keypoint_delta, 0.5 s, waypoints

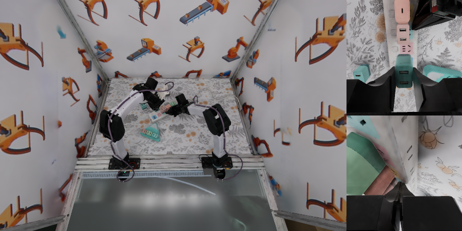R -34 903 527, -55 78 31, 33 54 -77, 0. L -109 808 514, 39 89 23, 52 0 -85, 27. Camera 943, 1 87 48, 100 -1 0

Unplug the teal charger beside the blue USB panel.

R506472492493490509493492511 L479490494487499526516498479
